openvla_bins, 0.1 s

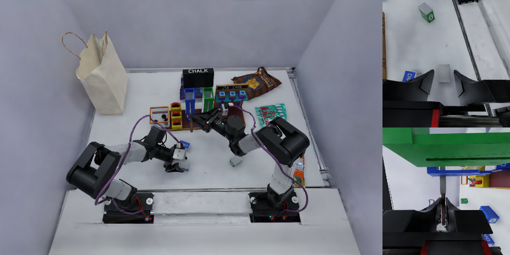R 11 -49 926, -76 -56 32, 0 50 87, 12. L -34 164 952, 87 37 33, -19 86 -47, 54. Camera 954, 0 -49 -87

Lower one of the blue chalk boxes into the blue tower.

128 128 128 128 128 128 0 128 130 129 127 128 128 173
